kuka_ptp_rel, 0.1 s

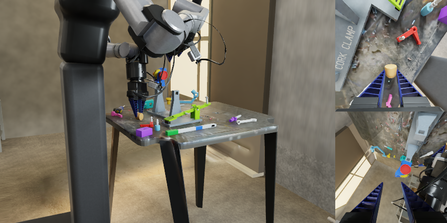R joints -31 -33 25 -116 -70 68 27, 344 42 263, 17 75 -64, -90 -15 -42, 49. L joints -19 35 -55 -113 35 76 79, 178 51 22, -2 -30 -95, -78 -59 20, 31. Camera -218 -1180 325, 39 90 -22, 92 -40 0

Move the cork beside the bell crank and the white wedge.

R: GRIP(48.7)
L: PTP_REL {A1 -0.11, A2 -0.01, A3 0.02, A4 0.04, A5 -0.10, A6 0.12, A7 -0.12}
L: GRIP(43.9)
